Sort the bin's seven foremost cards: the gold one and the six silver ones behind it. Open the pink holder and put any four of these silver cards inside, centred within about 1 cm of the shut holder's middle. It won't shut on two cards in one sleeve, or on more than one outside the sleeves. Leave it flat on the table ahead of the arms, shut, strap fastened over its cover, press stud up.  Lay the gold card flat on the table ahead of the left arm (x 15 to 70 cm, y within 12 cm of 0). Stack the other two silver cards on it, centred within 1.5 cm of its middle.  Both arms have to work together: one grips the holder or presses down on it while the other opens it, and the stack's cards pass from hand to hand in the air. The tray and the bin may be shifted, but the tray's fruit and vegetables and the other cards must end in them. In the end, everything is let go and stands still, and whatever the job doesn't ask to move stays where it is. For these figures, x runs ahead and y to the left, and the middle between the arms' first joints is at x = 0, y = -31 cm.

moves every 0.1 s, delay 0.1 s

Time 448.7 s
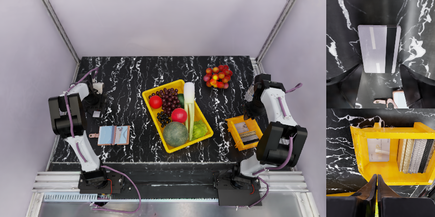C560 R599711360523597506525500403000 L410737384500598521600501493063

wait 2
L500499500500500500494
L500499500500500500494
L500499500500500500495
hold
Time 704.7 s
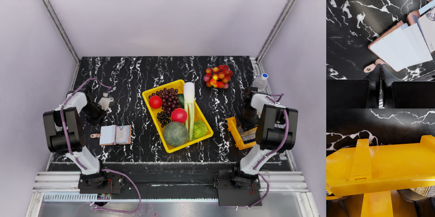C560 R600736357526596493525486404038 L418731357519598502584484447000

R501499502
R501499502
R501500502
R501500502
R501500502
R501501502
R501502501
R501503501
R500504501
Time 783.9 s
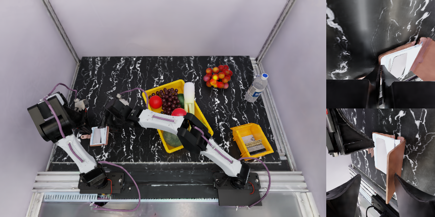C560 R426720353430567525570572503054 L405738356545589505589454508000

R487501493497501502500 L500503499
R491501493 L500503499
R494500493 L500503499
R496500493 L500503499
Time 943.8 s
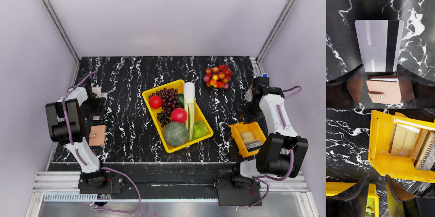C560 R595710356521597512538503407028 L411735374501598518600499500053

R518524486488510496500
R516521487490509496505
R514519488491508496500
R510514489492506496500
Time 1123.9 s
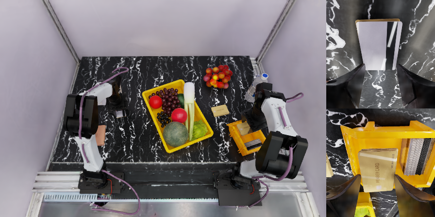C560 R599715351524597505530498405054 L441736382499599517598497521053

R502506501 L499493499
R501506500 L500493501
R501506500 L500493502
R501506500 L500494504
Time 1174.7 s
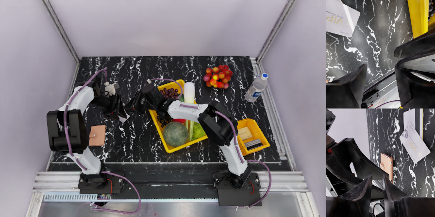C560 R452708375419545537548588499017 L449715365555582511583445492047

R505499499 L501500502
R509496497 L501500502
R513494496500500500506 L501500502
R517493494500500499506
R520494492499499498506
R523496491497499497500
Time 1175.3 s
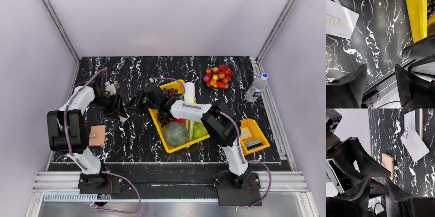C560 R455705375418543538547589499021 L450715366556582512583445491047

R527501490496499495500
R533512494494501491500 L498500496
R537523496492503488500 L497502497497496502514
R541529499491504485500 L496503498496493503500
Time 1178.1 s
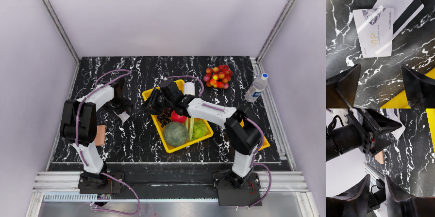C560 R474700368423555533556583492023 L448731376494599514564494577067

R498494501 L491499503499498507500
R498494501 L492499502499499506500
R498494501 L494500500499499504500
R498494501 L496500499
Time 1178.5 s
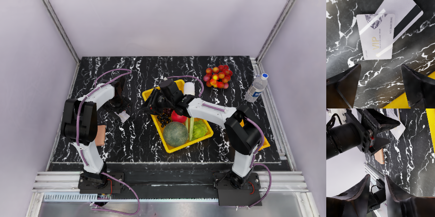C560 R474700368423555533556583492023 L446731377489599513563497578067

R498495501
R499497501
R499498500
hold
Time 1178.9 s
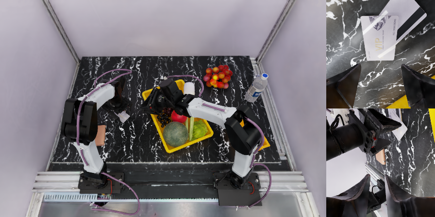C560 R473699369423554534555583493023 L445731376487598512563499578067

hold
L502504500
L502508500
L503512499
L503515497499500499500
L503516497
L503518495
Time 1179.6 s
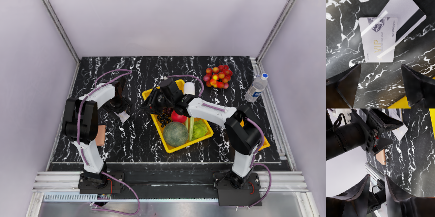C560 R473699369423554534555583493023 L445732377487598512563499578068

L503517494
L503515494
L502514495
L502513496
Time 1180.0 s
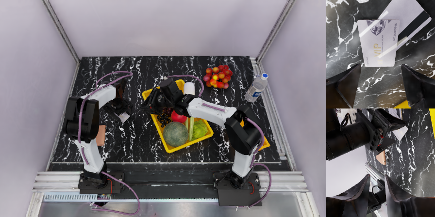C560 R473699369423554534555583493023 L445735377487598511562499578068

L502512495
L502510495
L502508494
L502507494
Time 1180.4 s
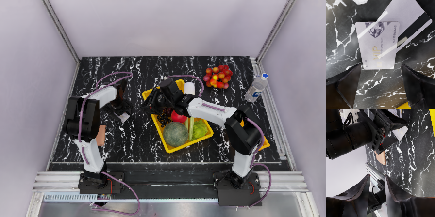C560 R473699369423554534555583493023 L446736377487598512562499578068

L502507494
L502507494
L502506494
L502503497
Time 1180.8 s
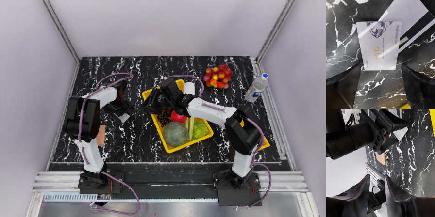C560 R473699369423554534555583493023 L446737376487598511563499578068

L502501499
hold
hold
hold
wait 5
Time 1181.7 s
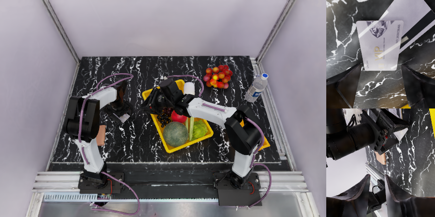C560 R473699369423554534555583493023 L446738376487599511563499578068

hold
L500501499500500499493
L500501499500500499493
L500501499500500499494
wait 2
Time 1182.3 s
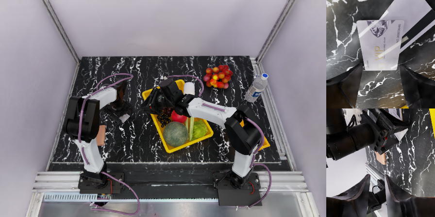C560 R473699369423554534555583493023 L446738375487599511563499578062

hold
L500501500500500500495
L500501500500500500495
hold
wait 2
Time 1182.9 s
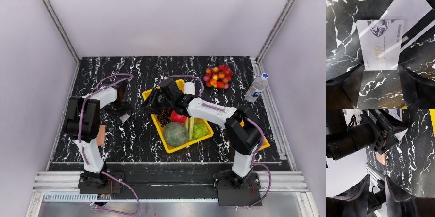C560 R473699369423554534555583493023 L446738375487599511563499578058

hold
L500501500500500500493
L500501500500500500493
L500501500500500500494
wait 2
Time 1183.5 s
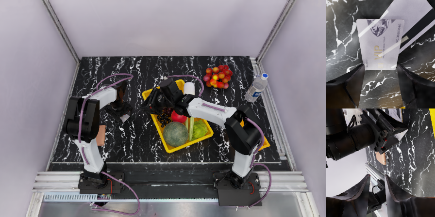C560 R473699369423554534555583493023 L446738375488599511563499578054

hold
L499501501500500500495
L500501500500500500505
L499501501
L499501501
hold
L499501500500500500490
hold
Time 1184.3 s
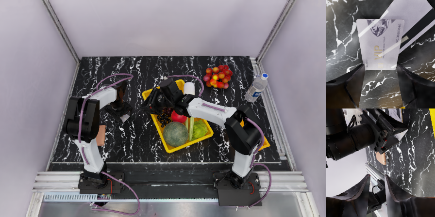C560 R473699369423554534555583493023 L446738375488599511563499578053

L500501500500500500504
L500501501
L500501501
L499501501
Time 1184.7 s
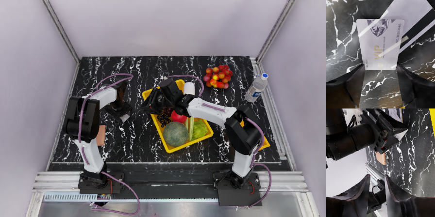C560 R473699369423554534555583493023 L446738375488599511563499578053

L499501501
L500501501
L499501500
L499499501
L499497501
L499495500
L499493500
L499489500
L499485500
L499481500
L499477502
L500477502
L499478503
L499479505
L499479507503500500500
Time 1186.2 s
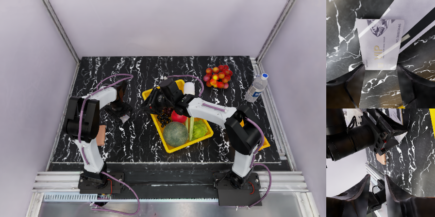C560 R473699369423554534555583493023 L446737374488599508563501578053

L499479507503500500500
L499479508504500500500
L499481507504500500500
L499486505503500500500
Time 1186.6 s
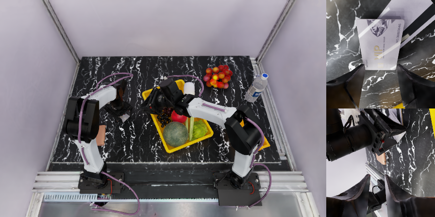C560 R473699369423554534555583493023 L446735375488599510563500578053

L498493502
hold
L498503499
L499503499
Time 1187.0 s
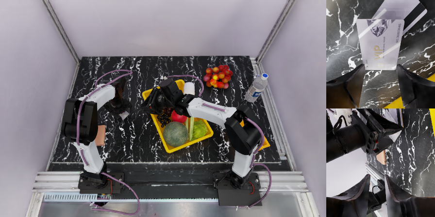C560 R473699369423554534555583493023 L447731376489599512563498578053

L499503500
L499503500
L499503500
L500503500
L500503500
L499503500
L499503500
L499497499
L499490499
L499484497
L499479497
L499480495502507496500
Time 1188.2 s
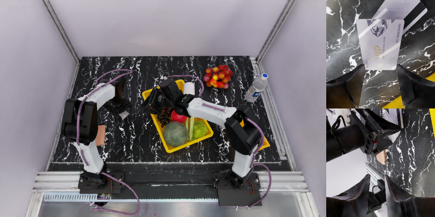C560 R473699369423554534555583493023 L446730375489599511563499578053

L499480494504513493500
L501479493506519489500
L502482490507522486500
L503487489506524485500
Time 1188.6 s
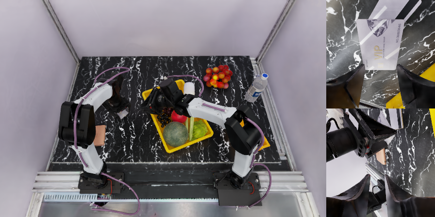C560 R473699369423554534555583493023 L446725374494599514571495571053

L505489490507525484500
R495503501 L507489492507525484500
R491505501 L507488491508526483500
R486508502 L508487491508526483500
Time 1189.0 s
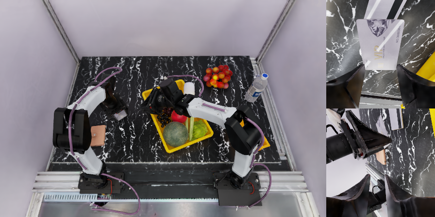C560 R473699369422553534554584493023 L445723371508598516582484555053

R484512503500500500500 L508486491509526483500
R482518502 L508486491509526483500
R482521502 L509486490509526482500
R482520503 L508487490508525483500
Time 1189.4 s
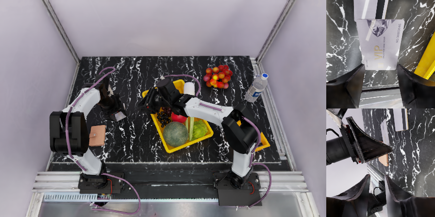C560 R469699369422552534554584495023 L445721368524595518589471535053

R482517503500502500500 L509487488507524483500
R482516503 L509488486506522484500
R482517504 L510487486506521484500
R482517504 L509487487505519485500
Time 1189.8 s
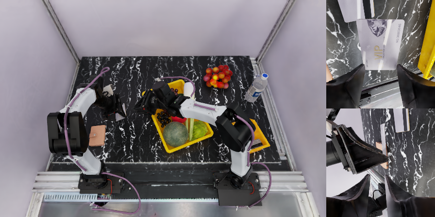C560 R465702369422552534554584495023 L445719367538591516590460515053

R482517505 L509488488505517486500
R483518504 L509488490504515486500
R483517503 L509488493504514487500
R488515502 L508488494504512488500
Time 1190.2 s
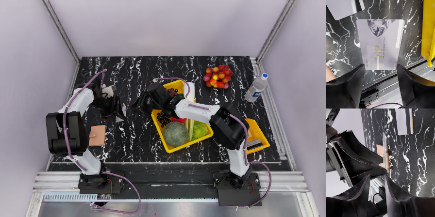C560 R459705370421551534553585495023 L445717363548587512588452499053

R493514502 L508489497503510488500
R496512502 L508491499502507490500
R497510503 L507492500502504491500
R497511503 L507493500501503492500
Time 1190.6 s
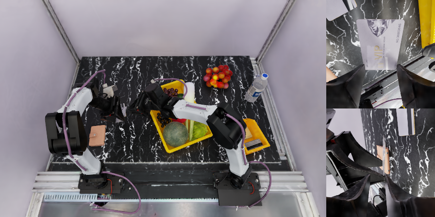C560 R458705370421551534553585495023 L445716362551585510586449492053

R497511502 L507493501501502492500
R498511501 L507493501501501493500
R499508500 L506494502501500494500
R499503499 L505495501501500495500
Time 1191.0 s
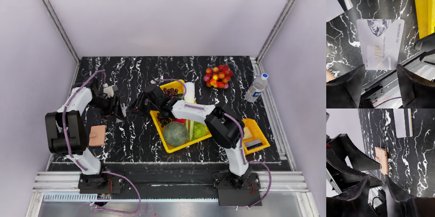C560 R458708371422552535554584494023 L446716362554583510584446490053

L503497501500500497500
L502498501
hold
hold
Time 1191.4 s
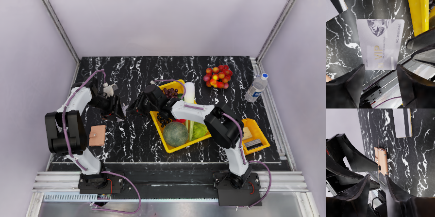C560 R457708370422552535554584494023 L447714363558581510582443489053

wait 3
R498501501
R496503502500499501500
R493504502
R492506502
R493503501
R495500500
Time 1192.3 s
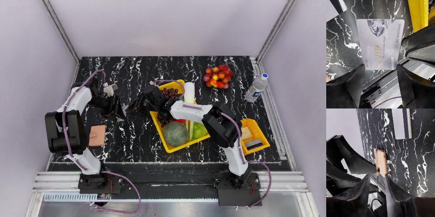C560 R456710371422553535554584494023 L447714363558581510582443490053

R497497501
R498497501
R498498501
R498498501
R498498501
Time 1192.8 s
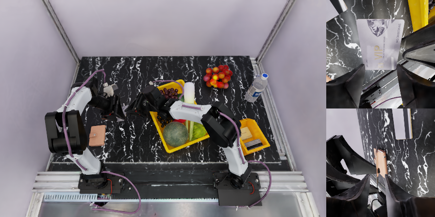C560 R455710371422552535554584494023 L447714363558581510582443490053

hold
hold
hold
hold
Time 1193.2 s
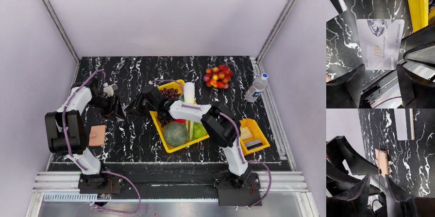C560 R455710372422552535553584494023 L447714363557581510582443490053

R498503500
R495504501
R493505501
R492505500
R494502499
R496500498
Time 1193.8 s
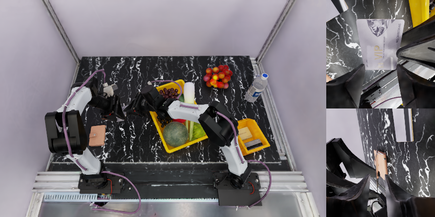C560 R453712372422552534553584494023 L447715363557581510582444490053

R498498499
R499498499
R499498499
R499498499
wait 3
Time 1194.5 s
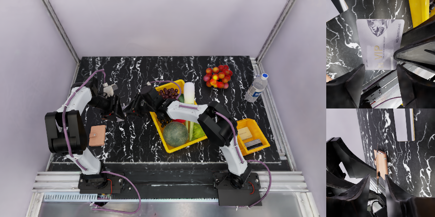C560 R453712371422552534553584494023 L447715363557581510582444490053

hold
R500498501
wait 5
R500499501501500500494
R500500500501500500494
R500499500501500500495
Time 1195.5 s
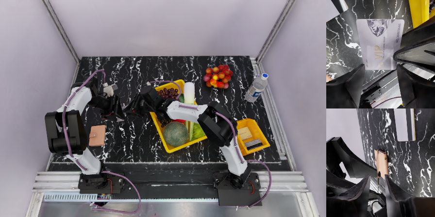C560 R452712371422552534553584494020 L447715363557581510582444490053

hold
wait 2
R501500499500500500492
R501500499500500500492
R501500500500500500494
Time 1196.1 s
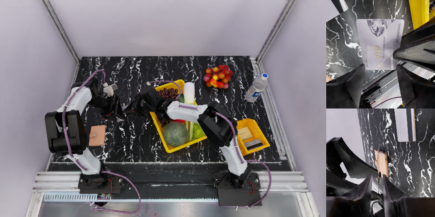C560 R452711372422552535553585494013 L447715363557581510582444490053

hold
hold
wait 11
R501501500500500500490
R501501499500500500490
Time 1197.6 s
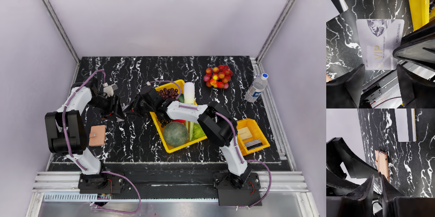C560 R452711372422551535553585494008 L447715363557581510582444490053

R501501499500500500495
hold
hold
hold
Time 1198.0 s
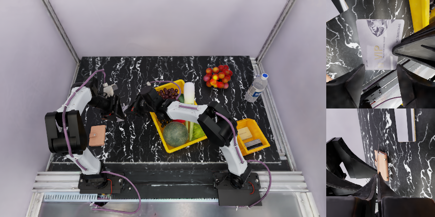C560 R452712372422551535553585494000 L447715363557582510582444490053

hold
hold
hold
hold
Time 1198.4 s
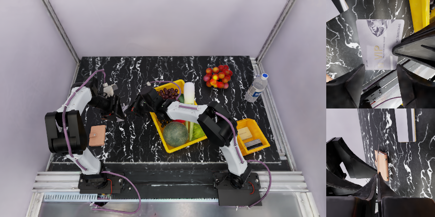C560 R452712372421551535553585495000 L447715363557582510582444490053

L500500500500500500514
hold
hold
R500498500 L500500500500500500490
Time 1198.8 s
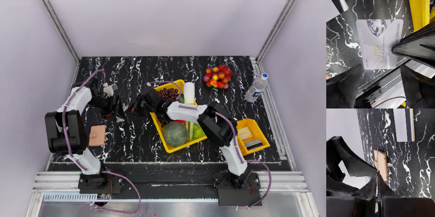C560 R452712371422551535553585494000 L447715363557582510582444490065

R499497501 L500500500500500500490
R500497501 L500500500500500500492
R499497500
R499497500
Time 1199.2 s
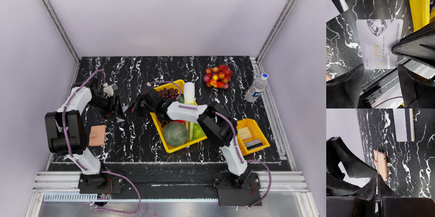C560 R453712371422552535553584494000 L447715363557582510582444490056

R499497500
R499497501 L500500500500500500509
R499496501 L500500500500500500509
R499496501 L500500500500500500507
R499496501
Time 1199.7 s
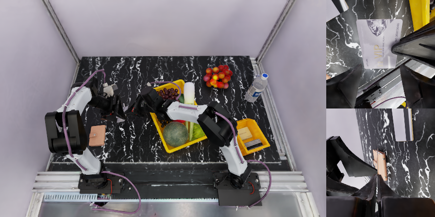C560 R453713371422552535554584494000 L447715363557582510582444490064

R499496501
R499496501
R498497501 L500500500500500500510
R498497501 L500500500500500500510
R498497501 L500500500500500500507
R499498501
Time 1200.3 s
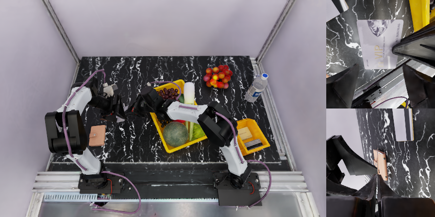C560 R453712371422552535553584494000 L447715363557582510582444490073

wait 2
L498497500
L497494500
L495492500
L493489502
